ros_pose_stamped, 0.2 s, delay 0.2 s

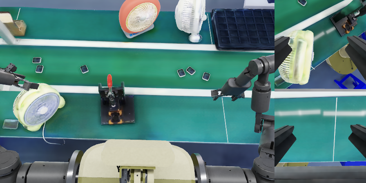R 401 -424 141, 2 -1 -100, -1 -100 1, 78. L 372 444 340, 23 -44 -87, -51 -82 28, 78. Camera -31 9 1236, 39 0 -92, 2 -100 1
right_pose: {position: {x: 0.4010, y: -0.4236, z: 0.1409}, orientation: {x: 1.000, y: -0.003, z: 0.010, w: 0.003}}
right_gripper: {position: 0.0776}
left_pose: {position: {x: 0.3723, y: 0.4436, z: 0.3403}, orientation: {x: 0.937, y: -0.235, z: 0.169, w: 0.193}}
left_gripper: {position: 0.0776}

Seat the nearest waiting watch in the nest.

right_pose: {position: {x: 0.4007, y: -0.4234, z: 0.1409}, orientation: {x: 1.000, y: -0.003, z: 0.009, w: 0.003}}
left_pose: {position: {x: 0.3685, y: 0.4575, z: 0.3277}, orientation: {x: 0.949, y: -0.152, z: 0.160, w: 0.227}}
